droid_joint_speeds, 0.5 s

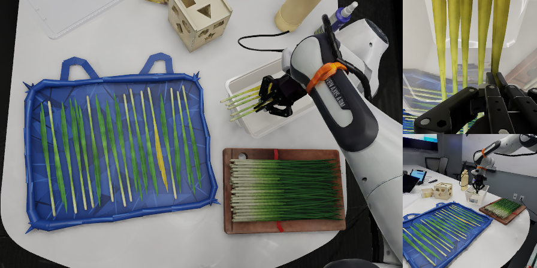R joints -24 46 12 -78 11 105 -136, 646 -93 116, -22 38 -90, -89 -46 2, 7. Camera 435 198 853, 17 -15 -97, -1 -99 15

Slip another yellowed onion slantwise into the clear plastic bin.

[-0.01, 0.00, 0.02, -0.01, -0.02, 0.01, 0.00, 1.00]
